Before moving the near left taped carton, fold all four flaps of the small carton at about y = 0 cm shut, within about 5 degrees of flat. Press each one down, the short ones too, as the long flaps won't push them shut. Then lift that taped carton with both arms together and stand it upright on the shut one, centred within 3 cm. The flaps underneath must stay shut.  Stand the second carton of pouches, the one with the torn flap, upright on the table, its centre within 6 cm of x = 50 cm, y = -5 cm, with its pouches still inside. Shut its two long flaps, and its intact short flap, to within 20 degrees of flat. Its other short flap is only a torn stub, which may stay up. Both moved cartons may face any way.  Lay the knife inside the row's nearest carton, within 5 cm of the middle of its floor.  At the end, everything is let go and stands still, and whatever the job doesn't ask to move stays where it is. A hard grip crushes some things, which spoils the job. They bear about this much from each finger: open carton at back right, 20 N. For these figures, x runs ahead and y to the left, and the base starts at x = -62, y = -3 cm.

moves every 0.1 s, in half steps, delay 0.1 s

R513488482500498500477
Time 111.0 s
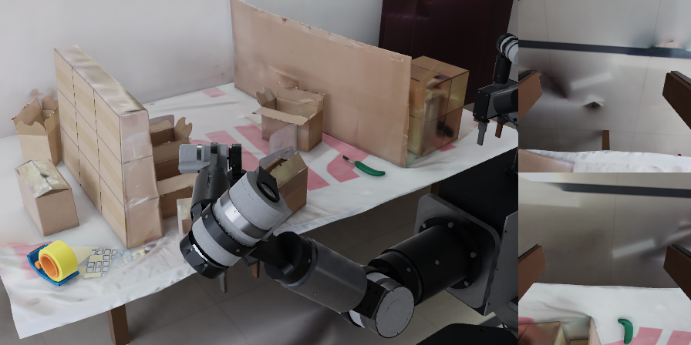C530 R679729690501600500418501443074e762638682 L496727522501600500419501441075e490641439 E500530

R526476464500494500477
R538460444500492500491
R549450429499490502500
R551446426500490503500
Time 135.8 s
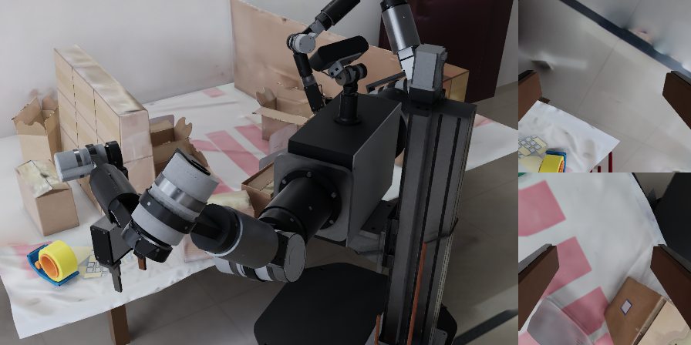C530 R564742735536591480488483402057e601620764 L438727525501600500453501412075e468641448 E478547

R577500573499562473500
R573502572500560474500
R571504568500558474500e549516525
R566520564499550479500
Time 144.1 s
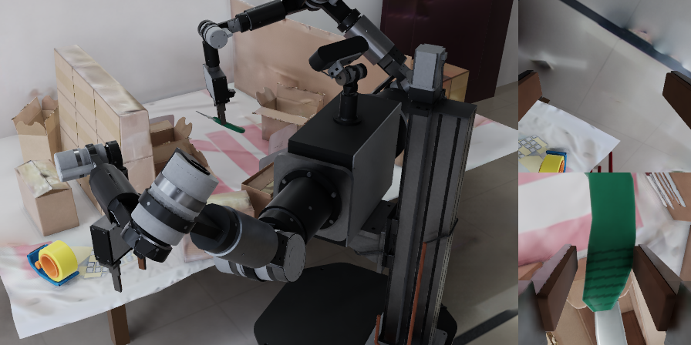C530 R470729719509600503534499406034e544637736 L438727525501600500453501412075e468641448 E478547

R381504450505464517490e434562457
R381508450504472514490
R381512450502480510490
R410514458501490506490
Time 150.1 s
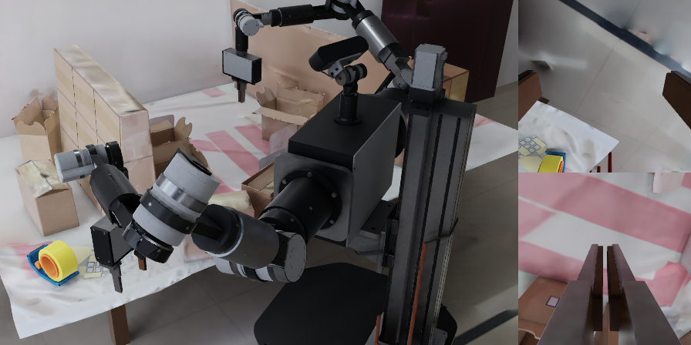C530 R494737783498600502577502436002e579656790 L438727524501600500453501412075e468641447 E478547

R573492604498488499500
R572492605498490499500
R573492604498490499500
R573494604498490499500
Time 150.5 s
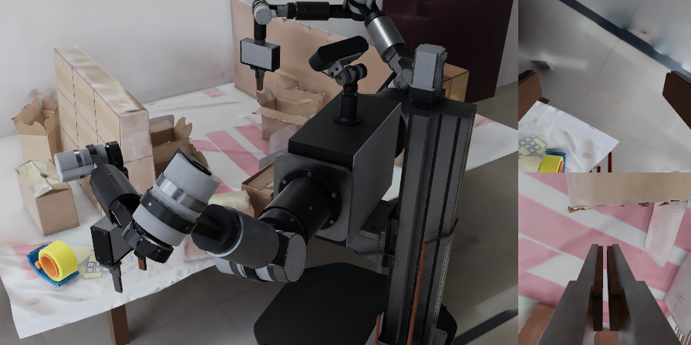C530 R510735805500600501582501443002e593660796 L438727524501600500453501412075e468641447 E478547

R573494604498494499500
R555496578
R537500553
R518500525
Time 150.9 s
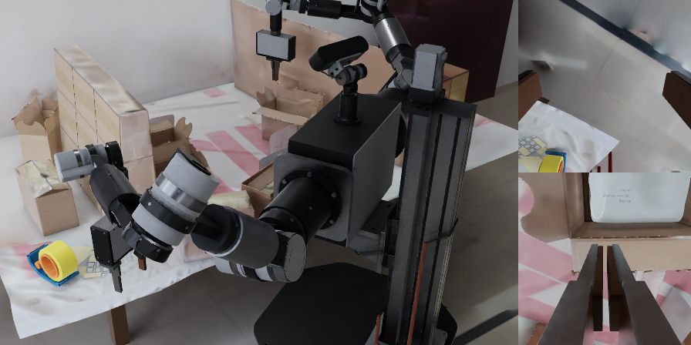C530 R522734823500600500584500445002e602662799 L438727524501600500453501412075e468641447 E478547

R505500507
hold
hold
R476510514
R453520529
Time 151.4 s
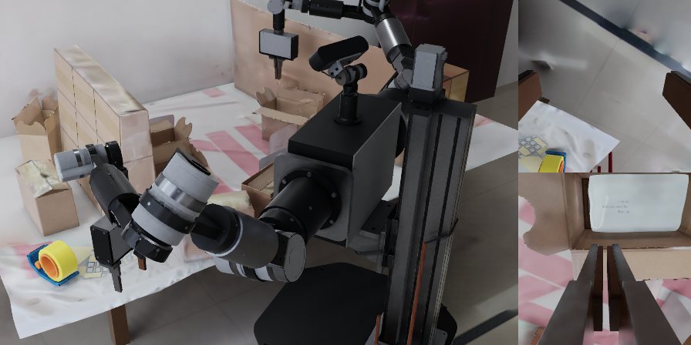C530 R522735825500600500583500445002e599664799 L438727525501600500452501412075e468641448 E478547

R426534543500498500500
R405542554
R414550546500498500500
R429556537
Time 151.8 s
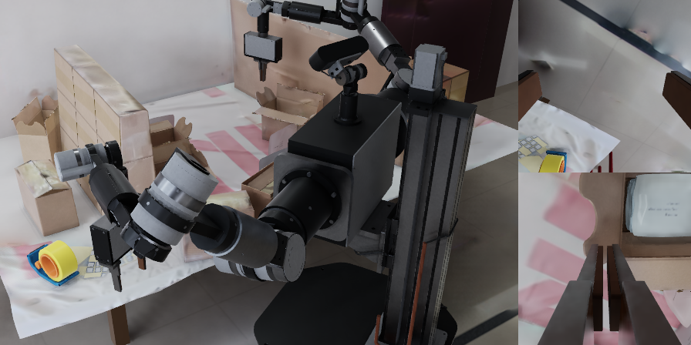C530 R504743835500600501584501446002e582669797 L438727525501600500453501412075e468641448 E478547

R462572521
R487588503
R508578496
R518562491
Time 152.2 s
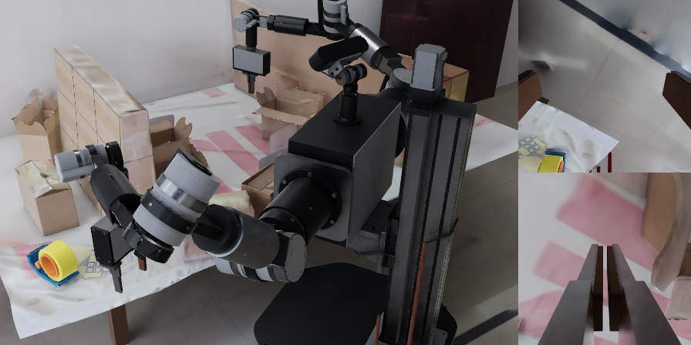C530 R498759837499600501585501447002e573676796 L438727524501600500453501412075e468641447 E478547

R528520484
R535482479
R539466478
R543464476
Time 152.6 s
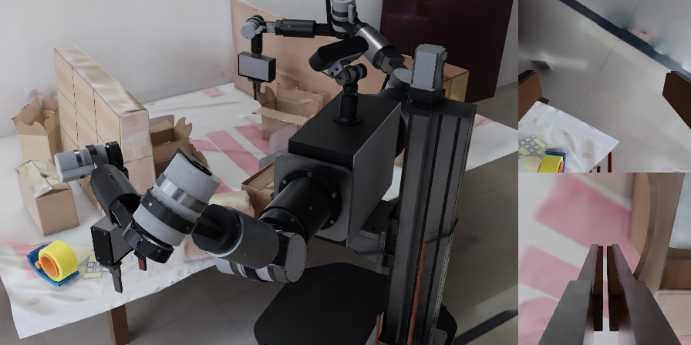C530 R505759833500600500585500447002e582675800 L438727524501600500453501412075e468641447 E478547

R546480476
R548498472
R544516474
R541530479
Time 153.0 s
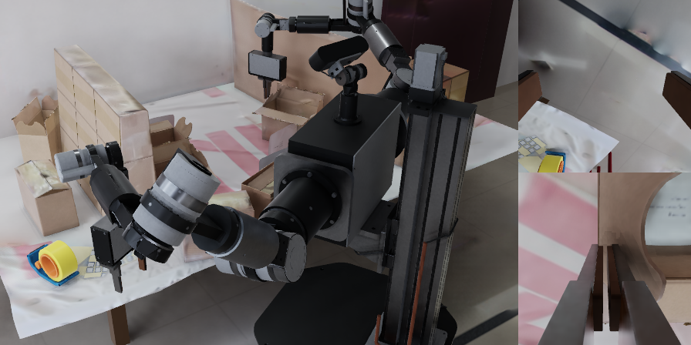C530 R515758827500600501585501447002e594672802 L438727524501600500453501412075e468641447 E478547

R531526484
R523518488
R511510493
hold
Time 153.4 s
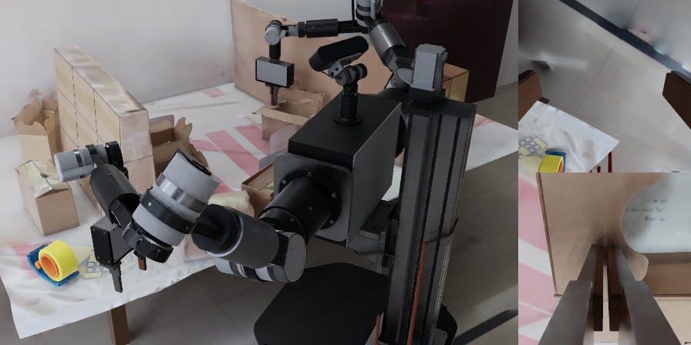C530 R520762824500600501585500447002e600672803 L438727524501600500453501412075e468641447 E478547

R501468498
R503436500
R497424487
R495422475503498500500
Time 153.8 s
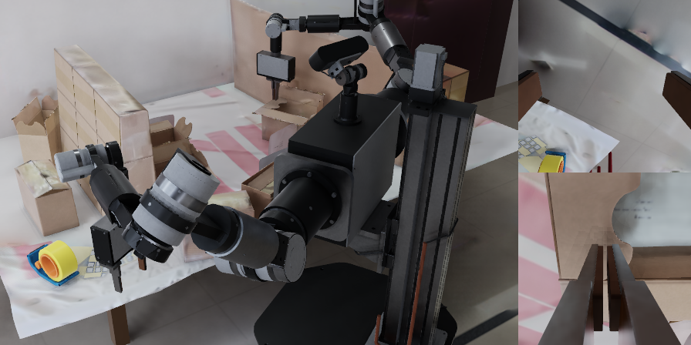C530 R521752823500600500584500446002e601669802 L438727524501600500453501412075e468641447 E478547

R484464443508498496500
R474508414514500493500
R471526402513500490500
R470528398513498490500
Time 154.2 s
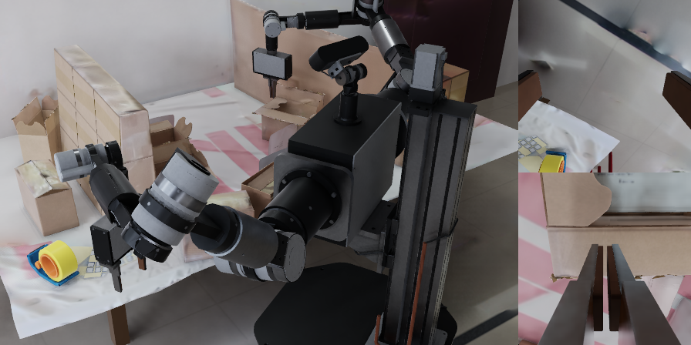C530 R517749807505600508584500446002e596664799 L438727525501600500453501412075e468641448 E478547

R478540423512498492500
R486550447509498495500
R493568474
R499582492
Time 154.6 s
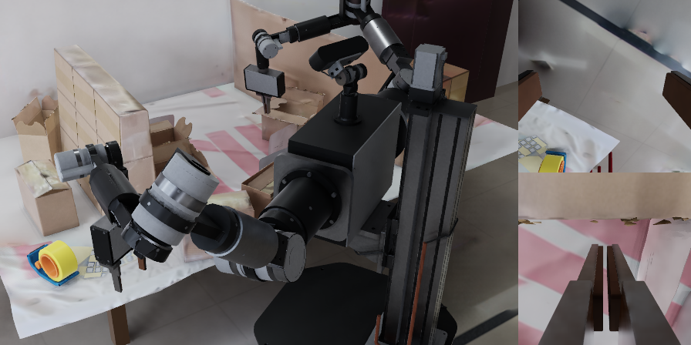C530 R513760795508599515585501447002e587664797 L438727524501600500453501412075e468641447 E478547

R511562509
R515538520
R515508523
R517488524
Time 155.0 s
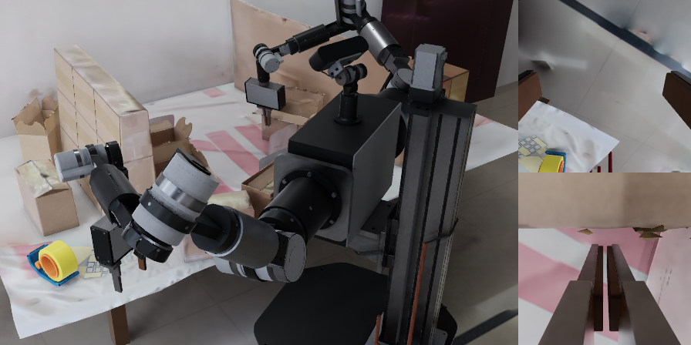C530 R515769798509598515585500447002e587667798 L438727524501600500453501412075e468641447 E478547

R510466519
R506452512
R509450518
R514454524
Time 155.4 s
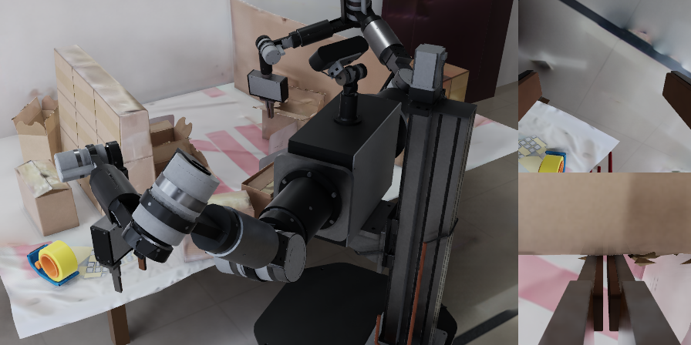C530 R517761802509598515585500447002e591665799 L438727524501600500453501412075e468641447 E478547

R520464532
R522474539
R519486534
R515494525
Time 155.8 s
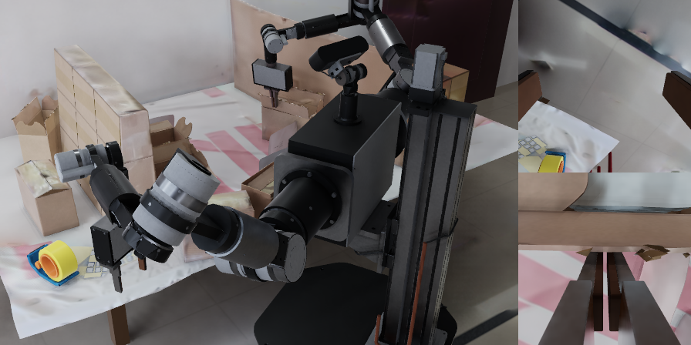C530 R521755809509598515585501447002e596663799 L438727524501600500453501412075e468641447 E478547

R507476511
R500456497
R502442491
R508434491499500502500
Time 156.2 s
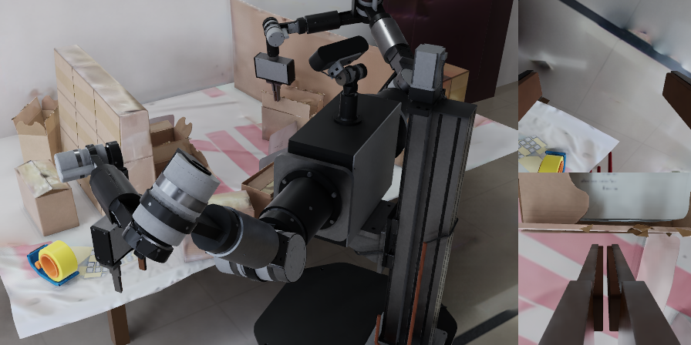C530 R523747809509598515585500447002e602662799 L438727524501600500453501412075e468641447 E478547

R547466484492500506525
R586500480488500508525
R607512479486500507508
R610512479485500509500
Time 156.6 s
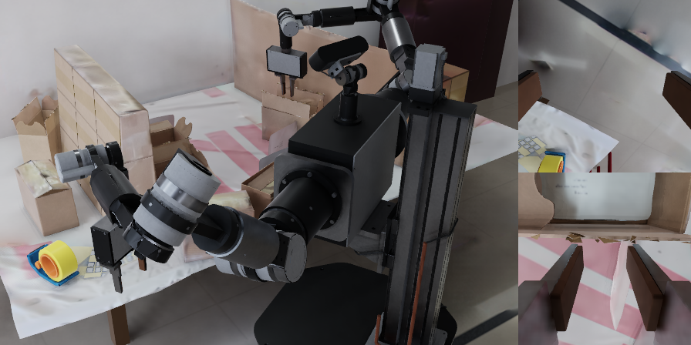C530 R538744805505600508585500447027e618663800 L438727524501600500453501412075e468641447 E478547

R598516482488500508500
R582520485491502508500
R546536491493500505500
R516548500
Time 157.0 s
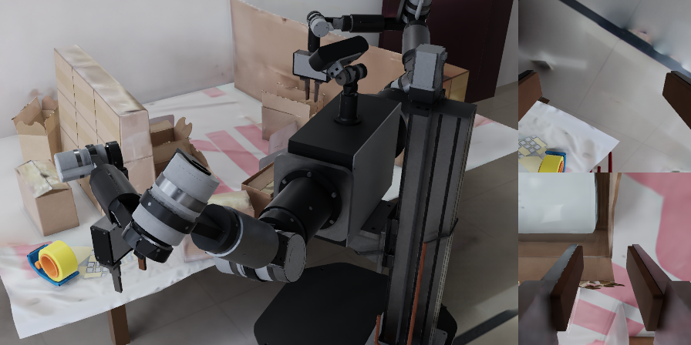C530 R555749802499600500585501447027e638672800 L438727525501600500452501412075e468641447 E478547

R506542502
R504532501
R503516500
R500504500
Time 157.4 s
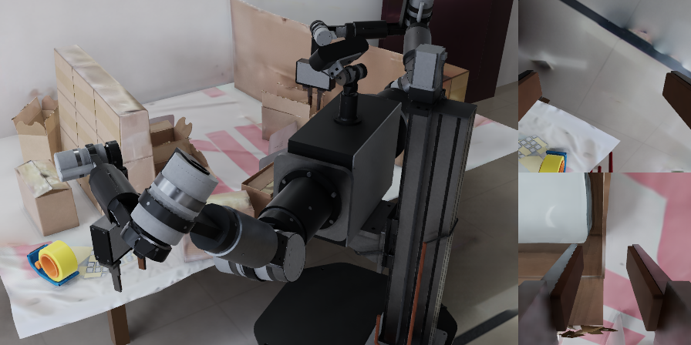C530 R556756802500600500585500447027e640674800 L438727525501600500452501412075e468641448 E478547

hold
hold
Re498472493
Re494444482
Re489432478
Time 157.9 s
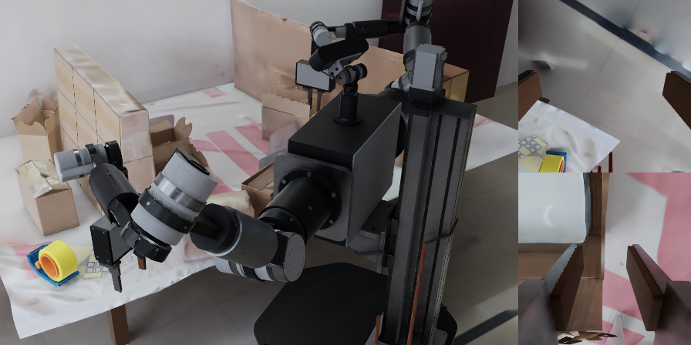C530 R556756802500600500585500447027e640670799 L438727525501600500452501412075e468641448 E478547

Re487430474
R499494504e489442478
R499492504
R499496504
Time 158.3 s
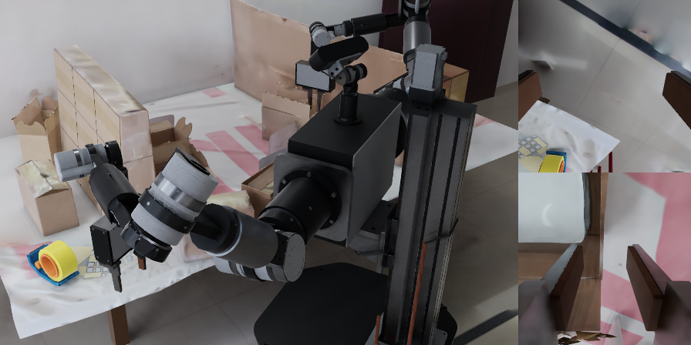C530 R556756802500600500585500447027e638662797 L438727525501600500453501412075e468641448 E478547

R500498503
hold
hold
hold
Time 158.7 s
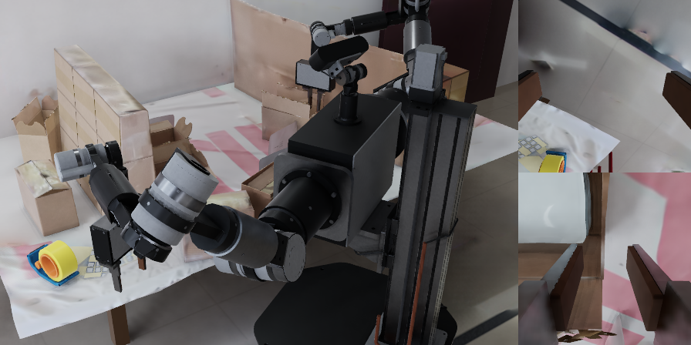C530 R556756802500600500585500447027e638660796 L438727525501600500453501412075e468641448 E478547

hold
hold
hold
hold
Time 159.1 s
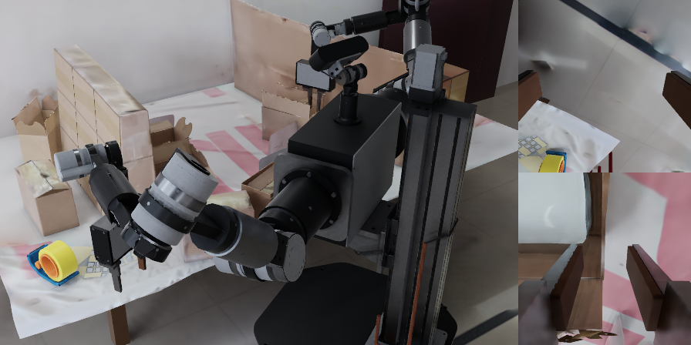C530 R556756802500600500585500447027e637660796 L438727525501600500453501412075e468641448 E478547

R499514502500502500500
R500528503
R502540501501502498500
R503548500
R503538500
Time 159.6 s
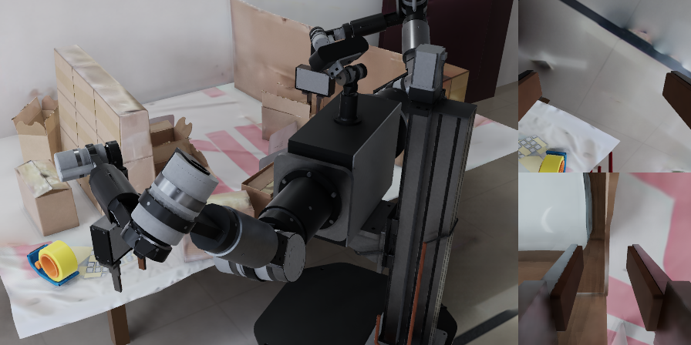C530 R556764803500600501584501446027e636661797 L438727525501600500453501412075e468641448 E478547

R501526498
R501514498500502500479
R503504500500502500479
R500500500500500500493
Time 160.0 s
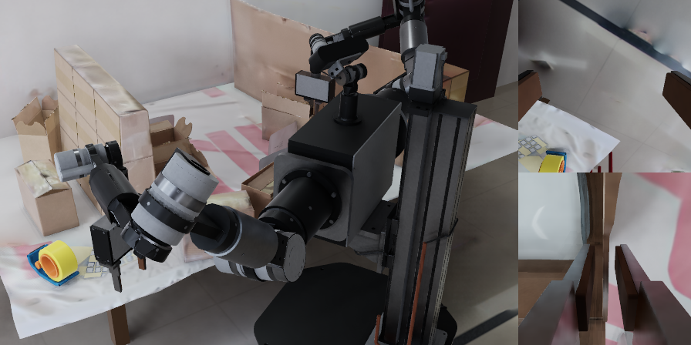C530 R556767802500600501584501445005e635662797 L438727525501600500453501412075e468641448 E478547

hold
hold
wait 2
R500494500
R500486500
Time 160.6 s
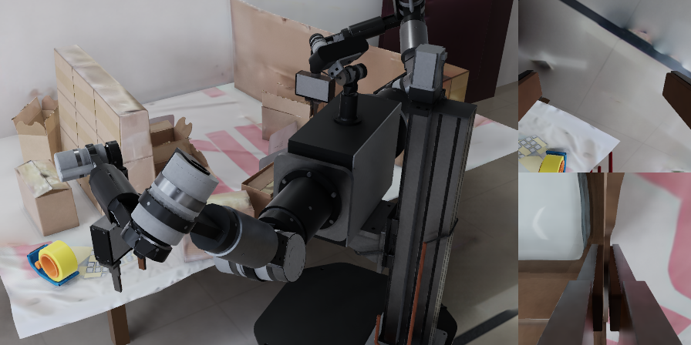C530 R556767802500600501584500446002e635662797 L438727525501600500453501412075e468641448 E478547

R499490502
hold
hold
hold
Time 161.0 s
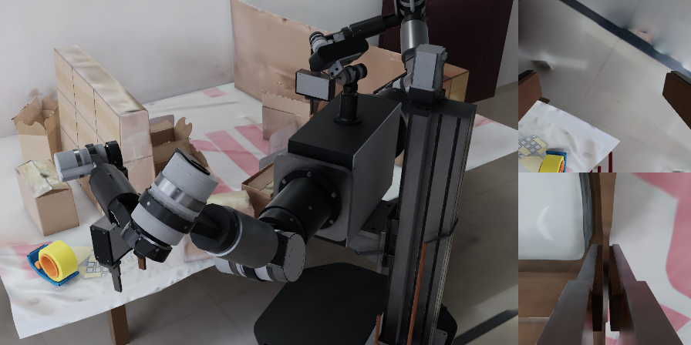C530 R556765802500600501584500446003e635661797 L438727525501600500453501412075e468641448 E478547

R498500506500496500500
R498500512500492500500
R491502521500492500500
R482502529500492500500
R470500530500492500500
